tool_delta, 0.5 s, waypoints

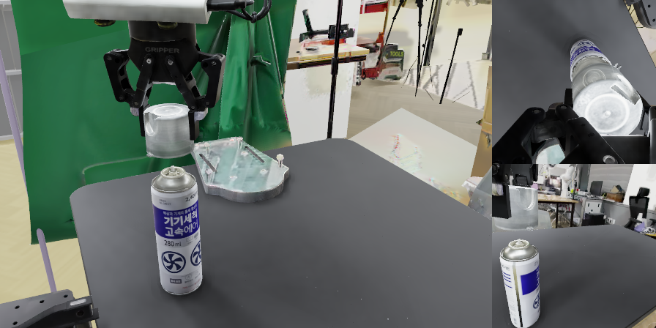R -94 203 519, 0 100 1, -99 0 17, 57. Camera 442, 0 43 90, 100 0 0

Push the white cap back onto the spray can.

R499500524500500500461
